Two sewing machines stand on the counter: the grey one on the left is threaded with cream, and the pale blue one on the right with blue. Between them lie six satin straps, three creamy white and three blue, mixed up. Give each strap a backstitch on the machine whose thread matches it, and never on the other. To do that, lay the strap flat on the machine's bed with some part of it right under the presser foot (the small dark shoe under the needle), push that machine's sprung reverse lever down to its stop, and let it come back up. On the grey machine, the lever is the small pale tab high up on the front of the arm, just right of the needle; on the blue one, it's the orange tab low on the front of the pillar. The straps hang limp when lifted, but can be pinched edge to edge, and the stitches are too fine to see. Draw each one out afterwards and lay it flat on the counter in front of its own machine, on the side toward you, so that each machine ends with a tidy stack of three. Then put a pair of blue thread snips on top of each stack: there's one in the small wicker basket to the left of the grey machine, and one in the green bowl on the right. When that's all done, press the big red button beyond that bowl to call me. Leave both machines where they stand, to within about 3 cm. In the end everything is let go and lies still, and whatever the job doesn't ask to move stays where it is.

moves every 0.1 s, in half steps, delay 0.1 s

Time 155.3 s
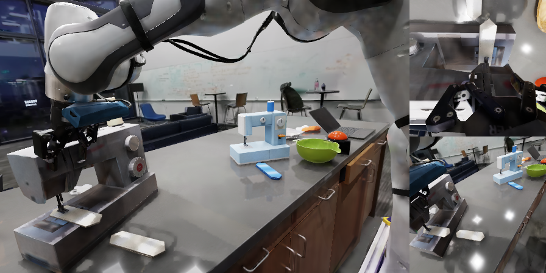C514 R411544367467594513463499407072e550469341

R500516500501502498500
R499518502
R494518501498500499500
R493520500
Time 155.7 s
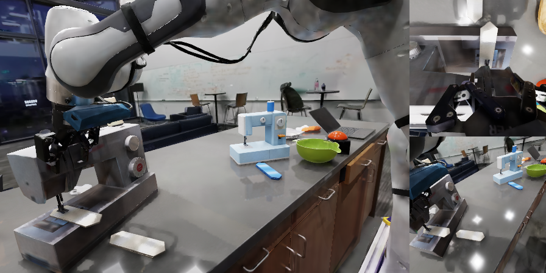C514 R412546367468594513462500407072e550469341

R490516501
R490514501
R487512502
R487512502
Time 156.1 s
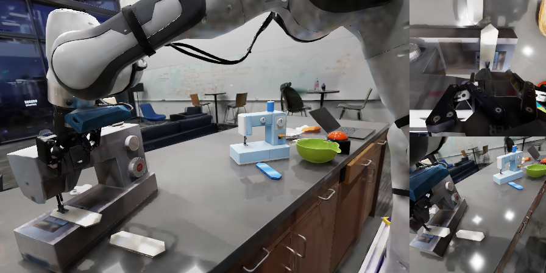C514 R413548367469594513462500407072e550469341

R486514500
R486516500497500501500
R485518502
R483520501
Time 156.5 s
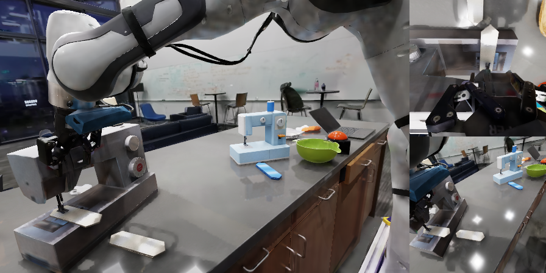C514 R413548367470594513462500407072e550469341

R483520501
R483518501497500501500
R483514501
R483510501
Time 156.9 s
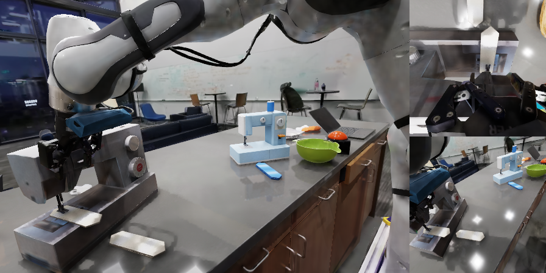C514 R413550367471595512462500407072e549469341

R483508501
R482508503
R482506503
R482504503
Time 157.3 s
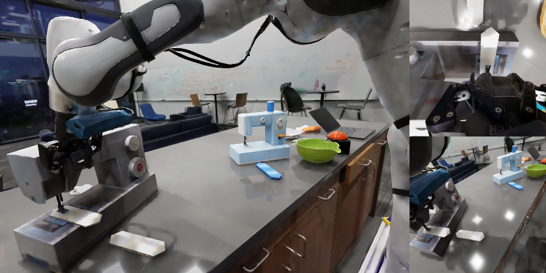C514 R413551367471595512462500407072e549470341

R483500501
R488498500
R491496499
R491494499
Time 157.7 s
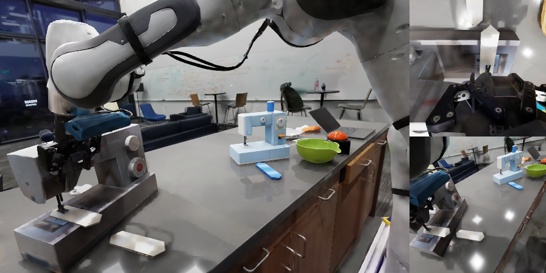C514 R412552368471595512462500407072e548470342

R492494497
R492494497
R492494497
R492494497
R491494499
R491494499
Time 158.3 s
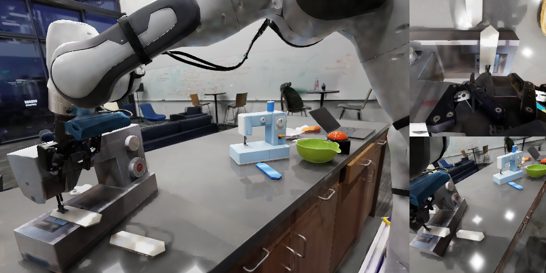C514 R412552368471595511462499408072e548470342

R491494499
R493494500
R503494495
R512494491
R523488486
R534480483
R534458483502498504500
R534440486
R521442497
R506450506504498500500
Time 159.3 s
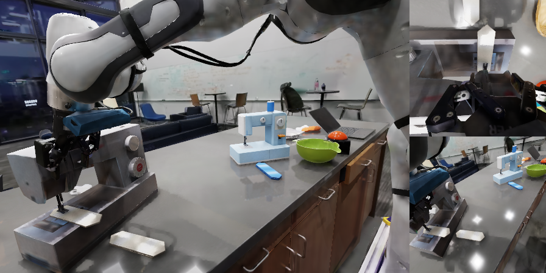C514 R412548366469594511462498408072e549469341

R501476510
R506508509504500493500
R516526505504500490500
R516526505504500490500
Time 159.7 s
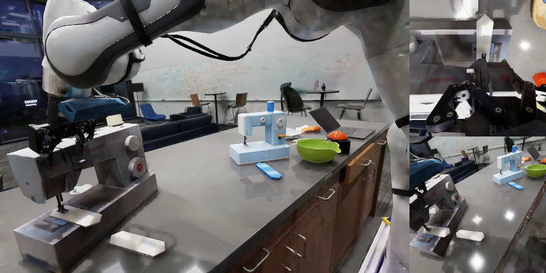C514 R409541367465593512462497408072e550468341

R516524508503500492500
R516520508503500492500
R516518508503500492500
R516518508503500492500
R516516508503500492500
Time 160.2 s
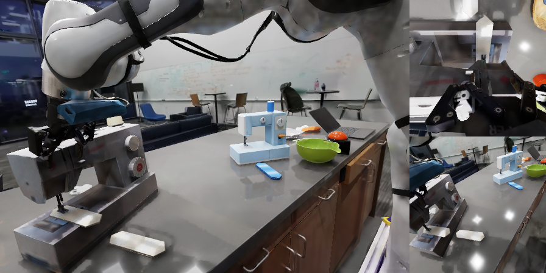C514 R409543366466593511462497407072e550469341

R515512507504500493500
R514504504
R512498500
R509496496
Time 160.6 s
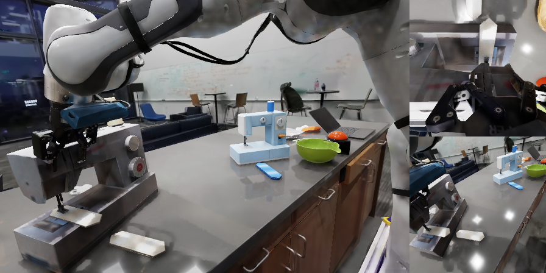C514 R410545368468594513462500407072e549469341

R508496495
R505496496
R507496497
R506496499
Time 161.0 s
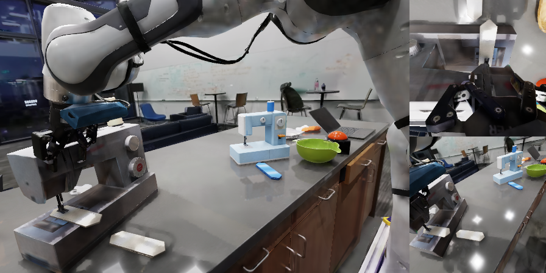C514 R410545368468594513463500407072e549469341

R506496499
R506498499
R504500500
R503502499
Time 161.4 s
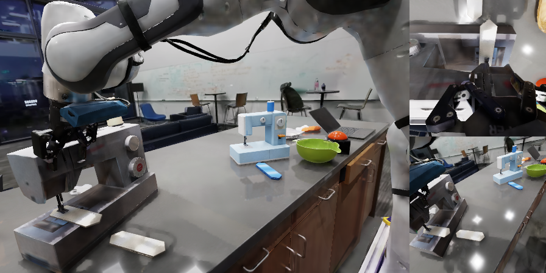C514 R411544368468594513463500407072e549469341

R503504499
R503504499
R503504499
hold
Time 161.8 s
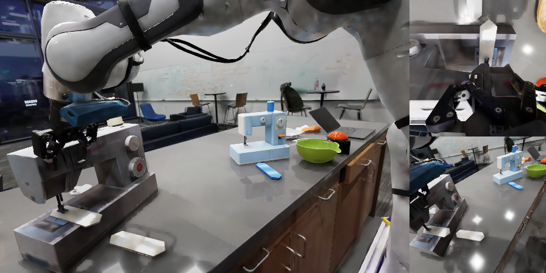C514 R411544367469594513462500407072e549469341

hold
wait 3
R499504502
R497508501
R496514502498500499500
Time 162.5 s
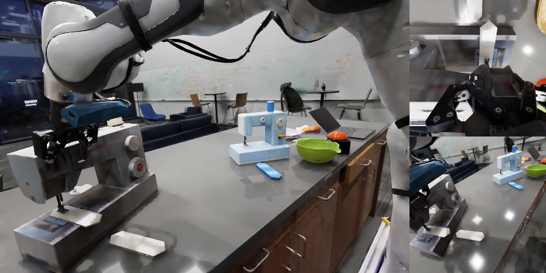C514 R411545367469594513462500407072e550469341

R494518501
R492520502
R491522504497500498500
R488520504
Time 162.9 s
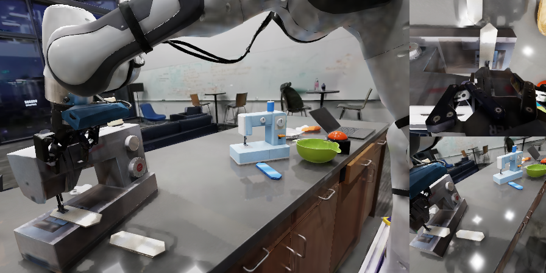C514 R412546367470595513462501407072e549469341

R486518503
R486514503
R486512503
R486514503
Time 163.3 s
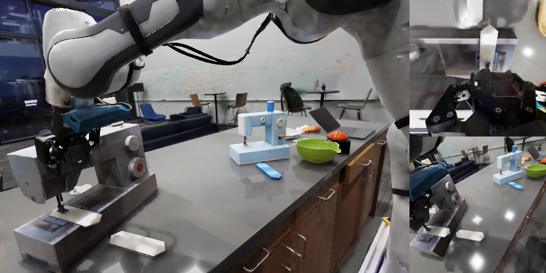C514 R412548367471595513462501408072e549469341

R486516503
R486520503
R486522503
R485526502497500498500
R485528502
R483528504
R483524504
R483520504
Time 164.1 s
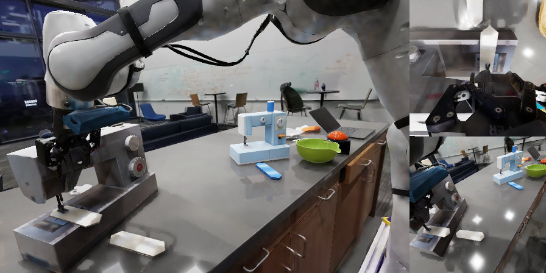C514 R413549367472595513462501408072e549470341

R483518504
R482514503
R482508503
R482502503
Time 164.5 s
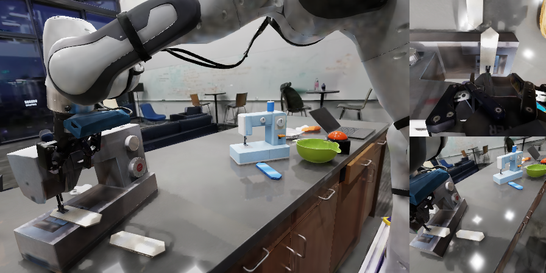C514 R413551367473595512462501408072e548470341

R485498502
R488496500
R490494501
R490494501
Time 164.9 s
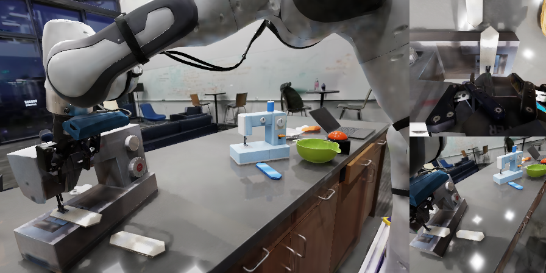C514 R412552368473595512461500408072e547471342

R490494501
R490494501
R490494501
R490494501
R490494501
R490494501
R490494501
R499494497
R510494492
R519486488500498504500
R531478484501498506500
R531456484500498507500
R531436484502498508500
R517440492501498506500
R500448500501498506500
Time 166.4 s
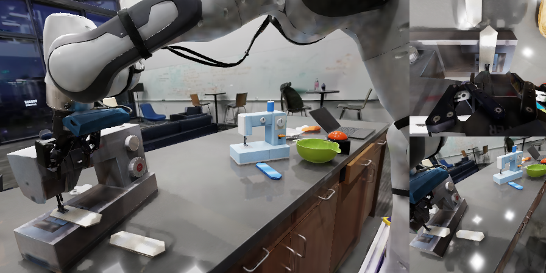C514 R412548367471595512461500408072e549470341

R495472504
R496502502
R503518499
R507520500
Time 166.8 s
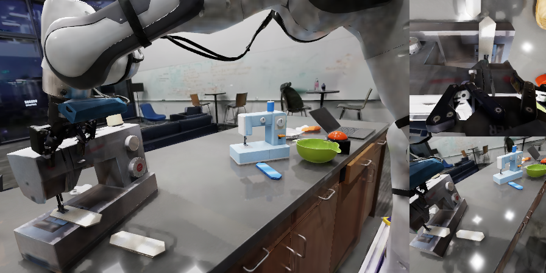C514 R410542368467593513462499408072e550469341

R508516498
R508510498
R508508498
R508508498
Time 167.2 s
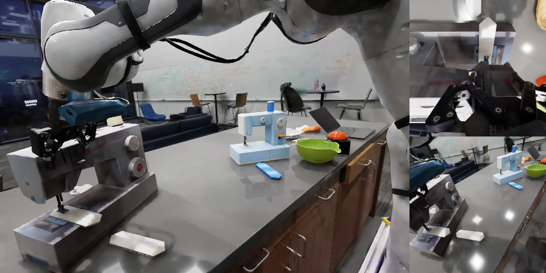C514 R410543368468594513462499408072e549469341

R508508498
R508506498
R508504498
R508500498
R508500498
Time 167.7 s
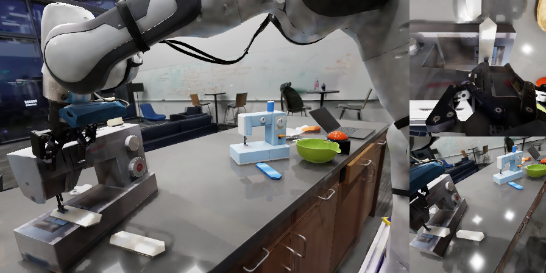C514 R410545368468594513462500407072e549470341

R508498498
R508498498
R506498499
R506498499
R506496499
R506496499
R504496500
R503498499
